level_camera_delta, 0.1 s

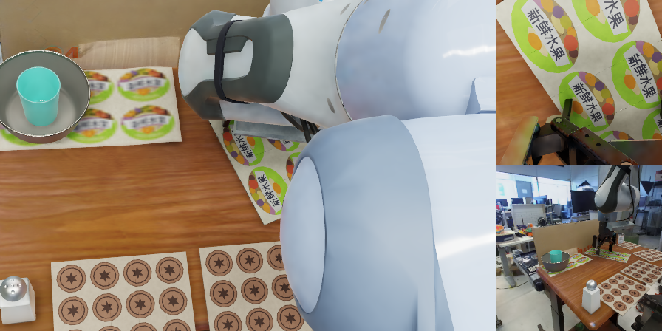R 177 858 492, -1 100 3, -100 -1 0, 85. Camera 861, 17 88 44, 98 -19 0

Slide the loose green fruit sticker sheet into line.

R502506472494502500500
